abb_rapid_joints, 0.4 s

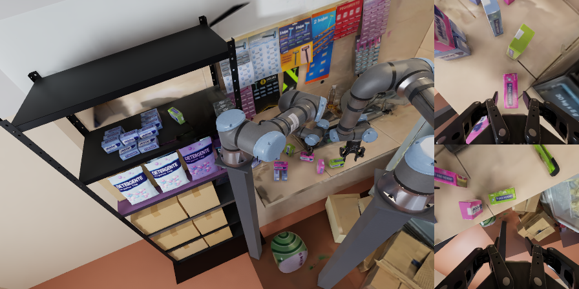R joints -68 -178 -83 -24 91 4, 521 -225 183, -25 -7 -97, 31 -95 0, 64. L joints -107 -197 -49 -27 100 -108, 598 32 92, 0 18 -98, 100 1 0, 63. Camera -548 -9 1428, 56 41 -72, 42 -89 -19
T_ROB_R: MoveAbsJ [-67.6,-178.1,-83.4,-23.5,91.4,4.2], vmax, fine, tool0;
T_ROB_R: g_MoveTo 63.6;
T_ROB_L: MoveAbsJ [-107.0,-196.7,-49.3,-27.4,99.7,-108.4], vmax, fine, tool0;
T_ROB_L: g_MoveTo 63.4;

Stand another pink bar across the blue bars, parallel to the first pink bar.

T_ROB_R: g_MoveTo 64.0;
T_ROB_L: MoveAbsJ [-106.7,-200.0,-44.8,-28.5,99.6,-108.6], vmax, fine, tool0;
